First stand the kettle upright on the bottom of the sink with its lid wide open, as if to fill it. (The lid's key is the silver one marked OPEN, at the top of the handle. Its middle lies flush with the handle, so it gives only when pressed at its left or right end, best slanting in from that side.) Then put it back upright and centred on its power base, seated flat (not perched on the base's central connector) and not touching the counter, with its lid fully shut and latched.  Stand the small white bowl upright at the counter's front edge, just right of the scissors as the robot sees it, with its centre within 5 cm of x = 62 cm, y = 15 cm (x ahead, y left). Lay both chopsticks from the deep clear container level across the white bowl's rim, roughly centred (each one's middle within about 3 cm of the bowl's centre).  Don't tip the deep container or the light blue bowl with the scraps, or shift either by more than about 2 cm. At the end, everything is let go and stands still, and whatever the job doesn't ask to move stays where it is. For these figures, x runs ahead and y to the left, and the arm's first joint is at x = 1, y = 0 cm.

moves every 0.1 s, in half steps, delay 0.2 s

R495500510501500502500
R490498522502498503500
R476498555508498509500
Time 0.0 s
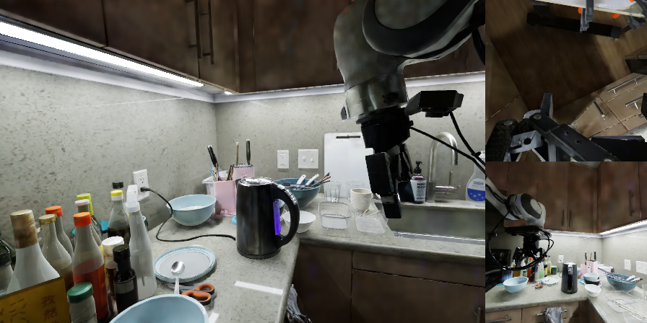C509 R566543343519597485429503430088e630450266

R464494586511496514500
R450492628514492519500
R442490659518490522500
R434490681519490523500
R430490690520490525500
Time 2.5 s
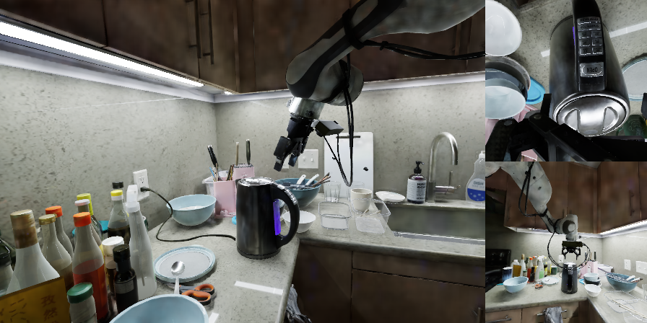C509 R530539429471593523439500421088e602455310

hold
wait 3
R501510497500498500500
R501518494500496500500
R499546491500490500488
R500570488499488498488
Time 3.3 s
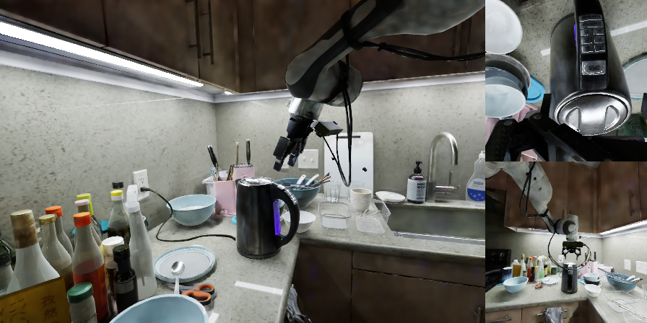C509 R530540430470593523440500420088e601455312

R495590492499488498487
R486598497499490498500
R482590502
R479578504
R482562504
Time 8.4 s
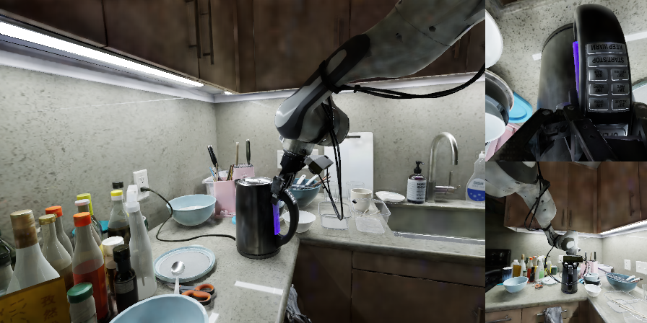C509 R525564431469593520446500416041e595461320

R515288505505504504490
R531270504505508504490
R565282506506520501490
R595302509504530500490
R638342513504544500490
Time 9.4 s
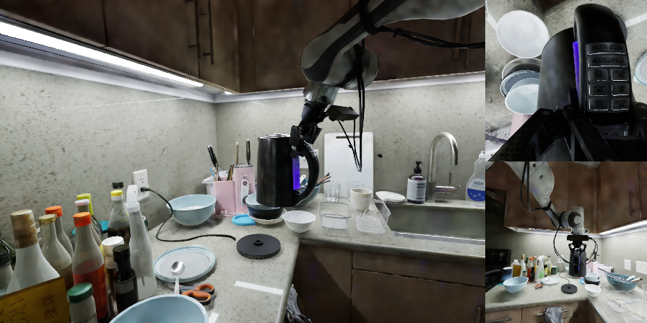C509 R550529436475593528424499435041e607453307

R697434506510570501490
R695430510513570501490
R694430513513568501490
R693430514514568500490
R687430515514566500490
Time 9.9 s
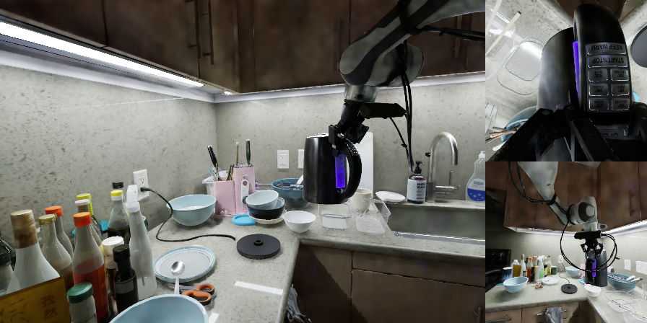C509 R585530438489594533404499471041e614450302

R680430517513564499490
R655430514513556499490
R633428513513548499490
R597430512513536499490
R573430511512526497490
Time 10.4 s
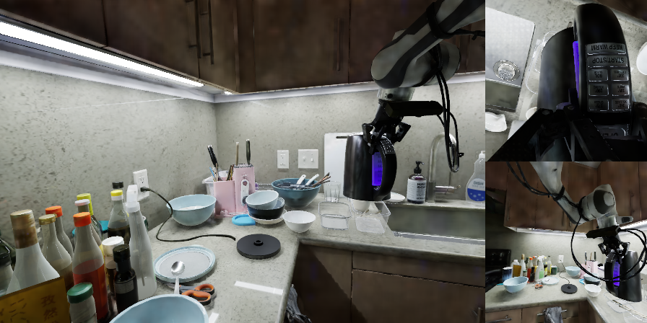C509 R614530440501594534400499506041e618450300

R547430511512518497490
R534430509512512497490
R527430509513510494490
R527430509513508494490
R527430509513508494490
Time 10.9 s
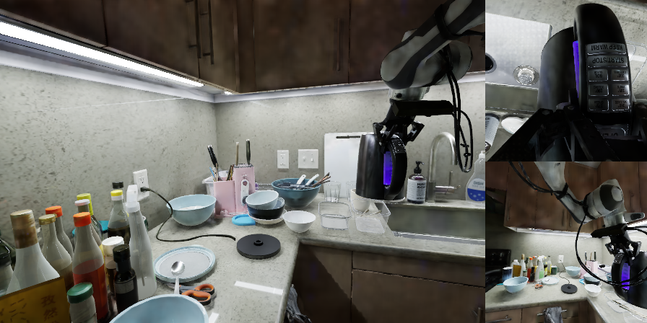C509 R620530440504594534401499514041e619450300

R525430510512506497490
R521436508512506497490
R518450506508504497490
R512472500
R503496498
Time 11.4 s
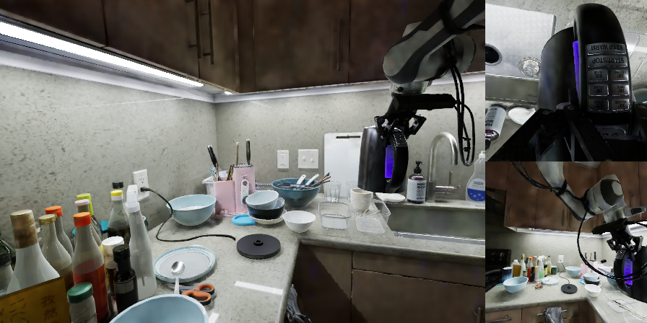C509 R623522442507592539401500517041e619449298

R499510498
R497516499
R497516499
R497514499
R498508501
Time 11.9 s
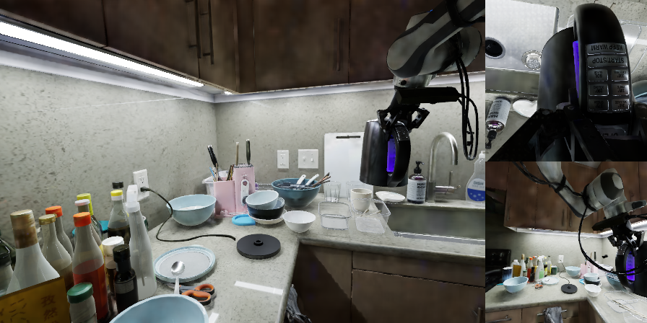C509 R623520441507591540402500518041e620449297

hold
hold
R498494501
R498494501
R508494505
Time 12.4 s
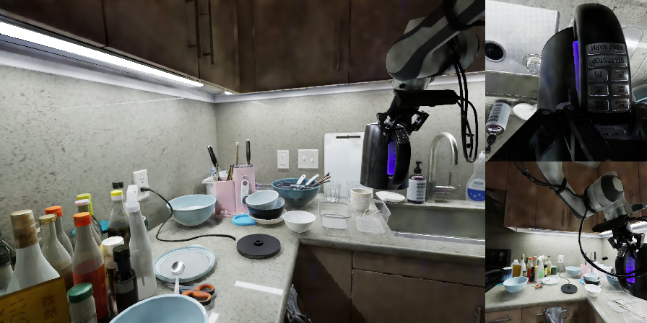C509 R624521441507592539402500518041e620449298

R517494508
R546496516501504502490
R574498527
R614500542499508503490
R641502556499510503490
R663504568498510501490
R673506576498512501490
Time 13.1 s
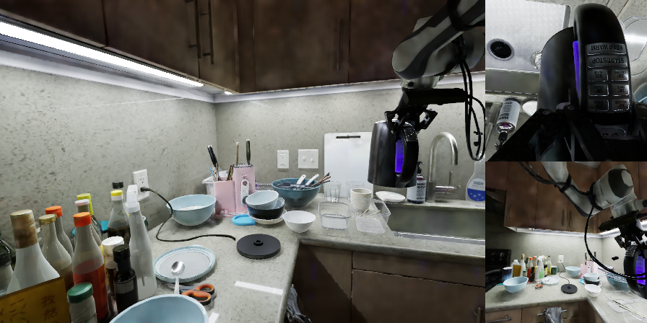C509 R636520444509592539403500523041e621450302

R671524582498510501490
R668540584499510503490
R648578578499508503490
R630608572499506503490
R594644559
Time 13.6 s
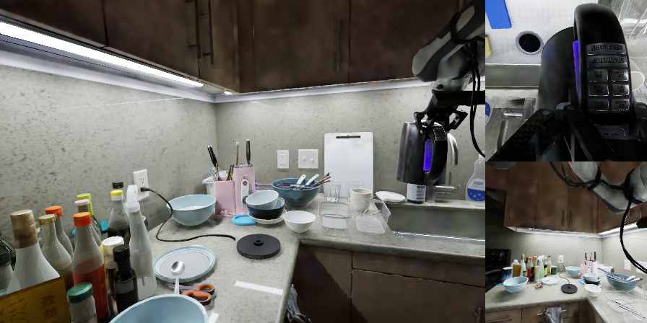C509 R668524454512592537405499532041e622456317

R570666551503502501490
R542680540506502501490
R525688529507500500490
R515690517508500502490
R515688505508500502490
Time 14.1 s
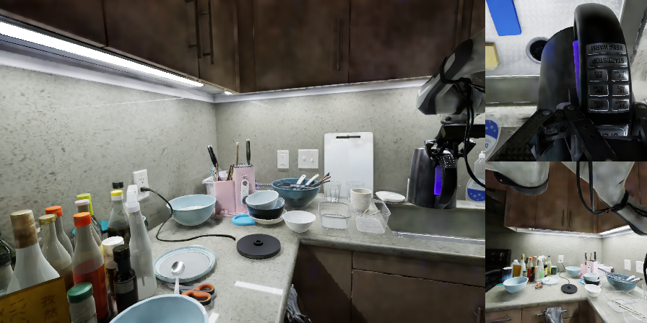C509 R680554461512593534406500534041e625466334

R518674498508500502490
R523660495507500500490
R525628494507500500490
R525602494507502500490
R523570495507502500490
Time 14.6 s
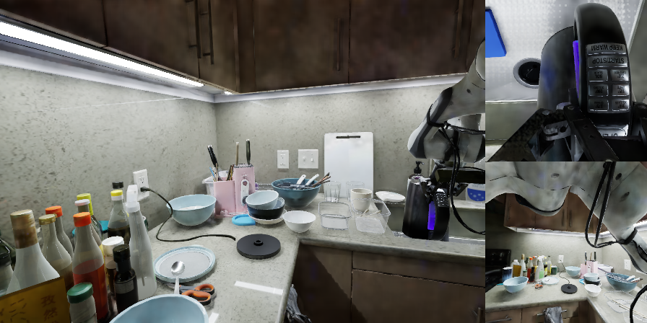C509 R679587462510593534406498533041e627477345

R521546496509502499490
R521534499509502499490
R521530499509502499490
R522532498506502499490
R523538495506502499490
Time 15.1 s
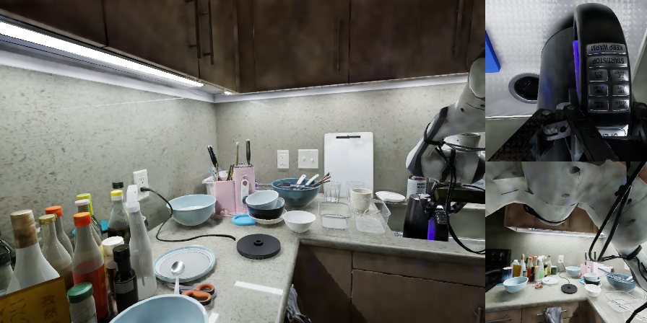C509 R679598462510593535406498533041e629483349

R525540494506502499490
R525542494506502499490
R525540494506502499490
R525536494506502499490
R523524495506502499490
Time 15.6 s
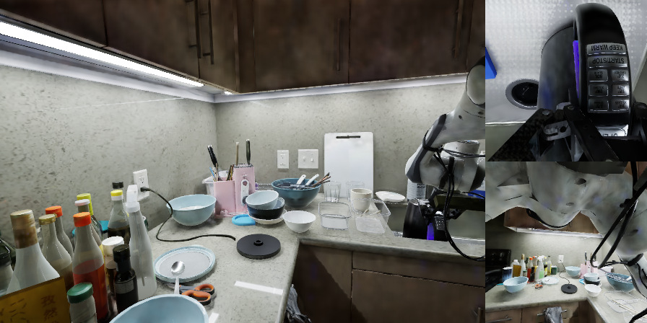C509 R679605462510593535406497533041e630485351

R523514495506502499490
R522512493
R521512492
R521512489
R521512489
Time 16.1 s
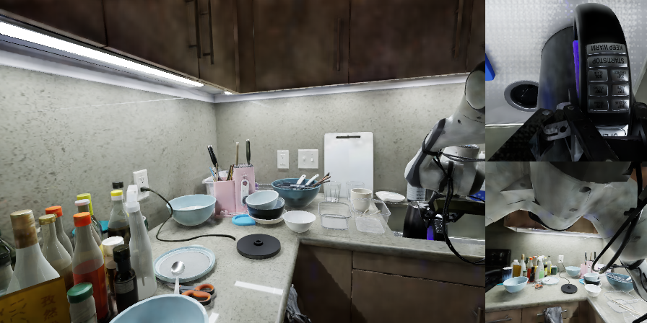C509 R679606463510593536405498532041e630487352

R519510488
R513510487
R504508488
R498508489
R495508489
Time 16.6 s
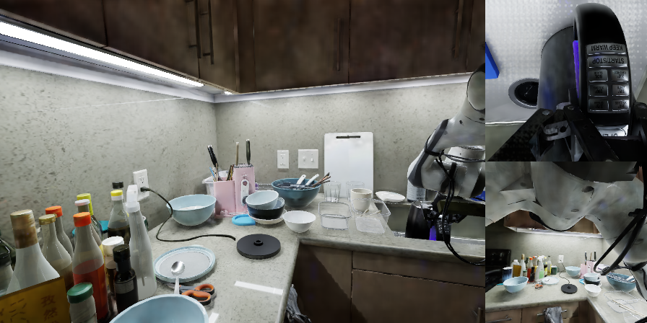C509 R682607463510592538406497533041e632488352

R495508489
R495508489
R496508490
R496508490
R496508490
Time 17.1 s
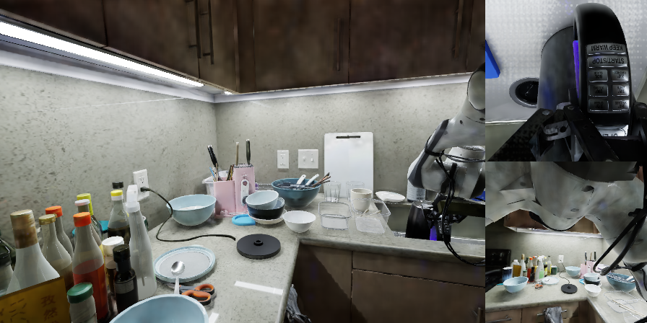C509 R682607463511592539406497533041e632488352

R496508490
R496508490497500502525
R496508490497500502525
R496506490497500502525
R496504493498500501519
